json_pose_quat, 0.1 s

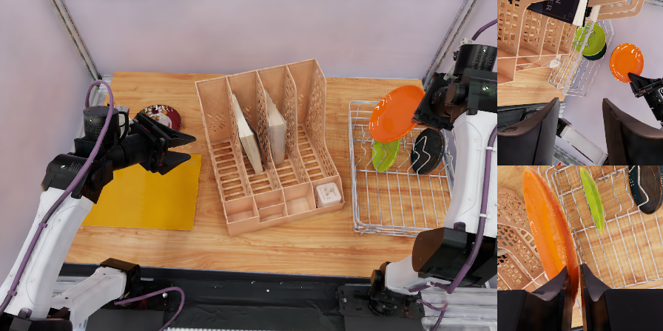R 333 -356 316, 65 -6 -76, -37 -90 -24, 7. L 245 151 314, 65 -56 -52, 39 -34 86, 39. Camera -189 -7 953, 52 3 -85, 3 -100 -2
{"right": {"position": [0.333, -0.356, 0.316], "rotation": [0.048, -0.912, 0.220, -0.343], "gripper": 0.007}, "left": {"position": [0.245, 0.151, 0.314], "rotation": [0.447, 0.791, 0.364, 0.206], "gripper": 0.039}}

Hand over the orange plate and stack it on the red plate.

{"right": {"position": [0.299, -0.263, 0.318], "rotation": [0.193, -0.904, 0.249, -0.290], "gripper": 0.000}, "left": {"position": [0.222, 0.099, 0.333], "rotation": [0.470, 0.820, 0.287, 0.154], "gripper": 0.044}}
